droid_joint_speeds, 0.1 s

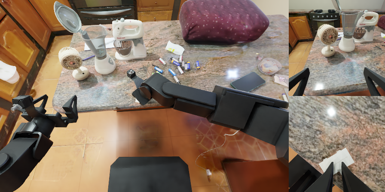R joints -40 15 76 -92 -43 -26 66, 503 44 15, 26 28 -92, 72 -70 -1, 14. L joints -15 -64 -39 129 56 49 17, 426 314 144, 98 -4 -21, -4 -100 1, 99. Torso joints 16. Base. Camera 217 26 521, 49 1 -87, -1 -100 -1

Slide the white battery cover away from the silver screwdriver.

[0.00, 0.09, 0.05, -0.10, -0.05, 0.25, -0.05, 0.85, 0.00, 0.00, 0.00, 0.00, 0.00, 0.00, 0.00, 0.01, 0.000, 0.000, 0.000, 0.00]
